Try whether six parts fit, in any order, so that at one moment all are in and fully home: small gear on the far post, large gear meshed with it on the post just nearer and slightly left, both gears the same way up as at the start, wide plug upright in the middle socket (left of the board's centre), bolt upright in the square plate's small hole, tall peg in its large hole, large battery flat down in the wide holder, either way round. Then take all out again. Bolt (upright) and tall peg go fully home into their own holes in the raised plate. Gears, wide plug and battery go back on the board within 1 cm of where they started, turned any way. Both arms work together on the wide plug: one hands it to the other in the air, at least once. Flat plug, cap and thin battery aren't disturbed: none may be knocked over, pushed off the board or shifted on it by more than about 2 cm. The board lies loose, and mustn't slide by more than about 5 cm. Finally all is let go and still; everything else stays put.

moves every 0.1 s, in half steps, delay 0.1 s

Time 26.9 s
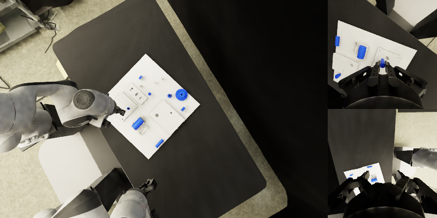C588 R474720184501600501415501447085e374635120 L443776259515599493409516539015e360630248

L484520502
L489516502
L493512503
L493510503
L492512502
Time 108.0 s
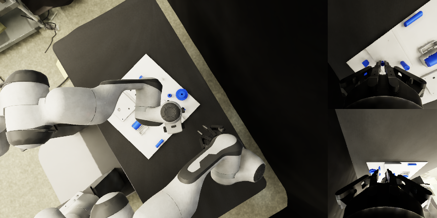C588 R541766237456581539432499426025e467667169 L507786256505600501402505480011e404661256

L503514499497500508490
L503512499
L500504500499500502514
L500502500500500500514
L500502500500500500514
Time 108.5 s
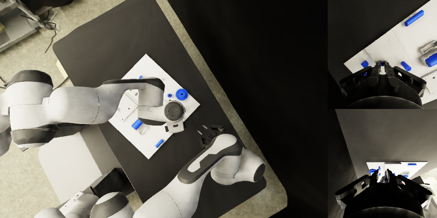C588 R541766237456581539432499426025e467667169 L507787256501600500402501480015e405663256

L501502498500500500506
L500486500
L500470500
L477456492499486502500
L449456483497474501500
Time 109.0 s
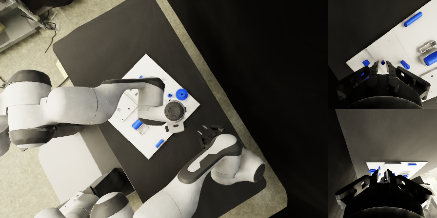C588 R541766237456581539432499426025e467667169 L507784256501600500403501478025e403661256

L429474476498470499500
L428488478500470500500
L452500485500480500500
L455500484498480499540
L445498482498472499540
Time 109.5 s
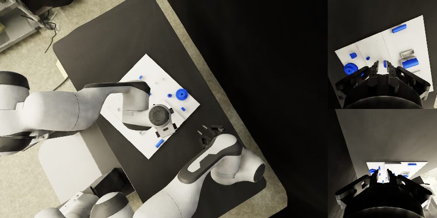C588 R541766237456581539432499426025e467667169 L493779251501600500411501455026e394650252

L448498484500480500540
L452496482501480498540
L446502483500472500540
L450504485500480500531
L457502485498484499522
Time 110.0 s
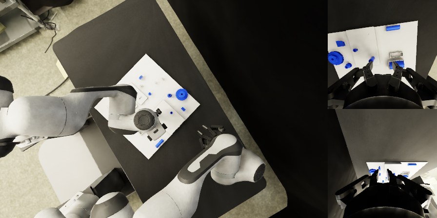C588 R541766237456581539432499426025e467667169 L479779247501600500423500437067e387644249

L463504487498482499513
L456508487500484500505
L467504488501490498500
L481508492
L487514498
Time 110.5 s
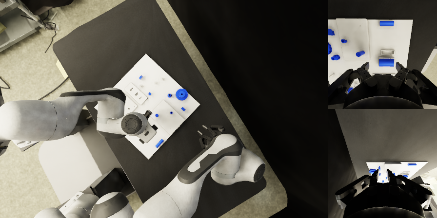C588 R541766237456581539432499426025e467667169 L470780244501600499431500428084e382640247

L487516498
L492512497
L493510496
L492512497
L491514496
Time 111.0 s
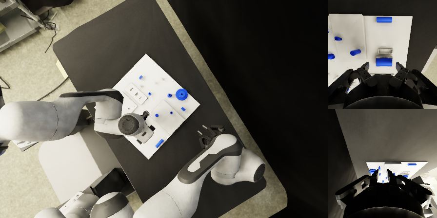C588 R541766237456581539432499426025e467667169 L467784243501600499431500428084e383640247

L494510498
L497504501
hold
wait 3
L501506498500496500500
L501512498500494500500
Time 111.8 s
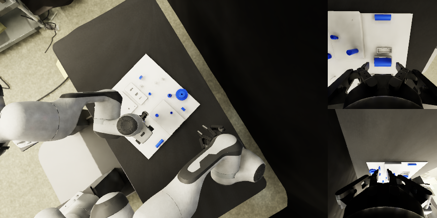C588 R541766237456581539432499426025e467667169 L466785243501600499432500427084e383641247

L501512498
L502508501
L502502501500500500460
L502502501500500500460
L500502500500500500460
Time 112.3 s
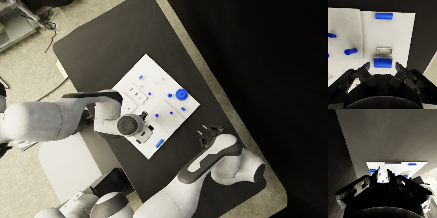C588 R541766237456581539432499426025e467667169 L466787243501600499433500426077e384642247

L500500500500500500460
L500500500500500500460
L500500500500500500460
L500500500500500500460
L500500500500500500460
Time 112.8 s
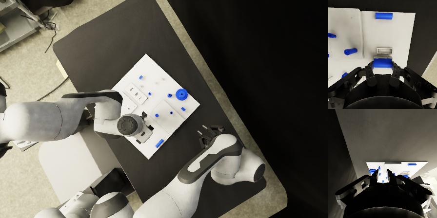C588 R541766237456581539432499426025e467667169 L466787243501600499433500426054e384641247

L500486500
L500470500
L506454494
L508450488
L526468469
L540486452
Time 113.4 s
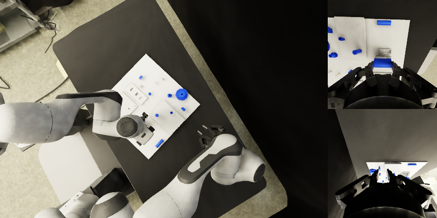C588 R541766237456581539432499426025e467667169 L468779241502600500433501426054e381639246

L547496445499502502490
L546504449
L542506459
L540510459
L531508465499502502490
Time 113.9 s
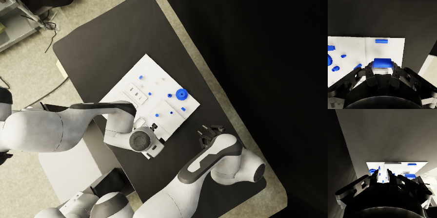C588 R541766237456581539432499426025e467667169 L479779228502600499432500426054e387643243

L517502485
L509510494
L506518494
L508524491
L508518491
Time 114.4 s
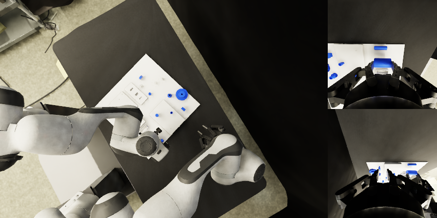C588 R541766237456581539432499426025e467667169 L483782224501600499432499427054e391647242

L506510494
L506510494
L506512494
L506514494
L507508497
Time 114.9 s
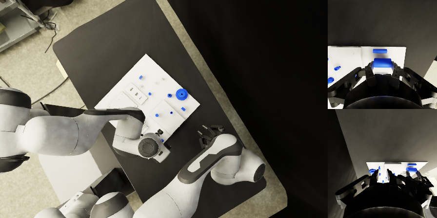C588 R541766237456581539432499426025e467667169 L484786223501600499432499427054e394649241

L503502499
hold
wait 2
L500500500501498498490
hold
L500500500501498498514
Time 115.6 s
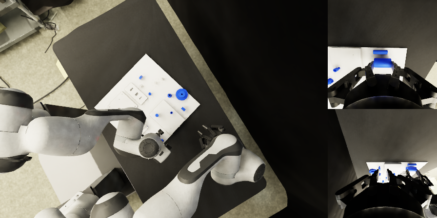C588 R541766237456581539432499426025e467667169 L485787222501600499432500427054e395650241

L499500502500498500514
L500500500500500500514
L500500500500500500508
L500482500
L500462500
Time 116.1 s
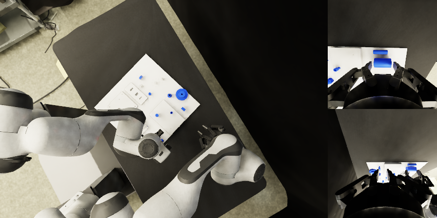C588 R541766237456581539432499426025e467667169 L485787222502600499432501426068e394649241

L498432499
L497418498
L496430499
L497448501
L498482499
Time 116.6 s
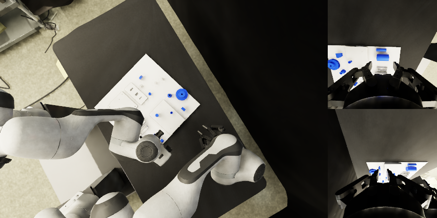C588 R541766237456581539432499426025e467667169 L485770223502600500433501426067e386643241

hold
hold
hold
hold
hold
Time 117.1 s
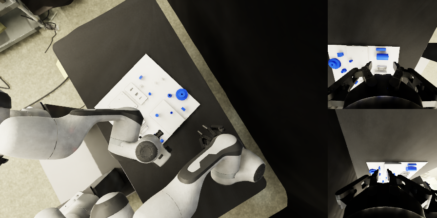C588 R541766237456581539432499426025e467667169 L484768222502600499433501426067e385642241

hold
hold
hold
hold
hold
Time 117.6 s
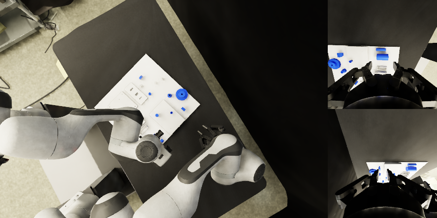C588 R541766237456581539432499426025e467667169 L484768222502600499433501426067e385642241

hold
hold
hold
hold
hold
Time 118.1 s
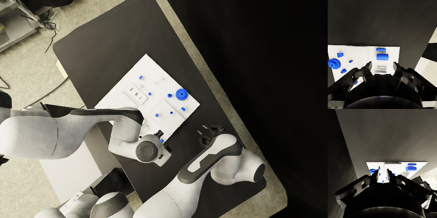C588 R541766237456581539432499426025e467667169 L484768222502600499433500426067e385642241

done
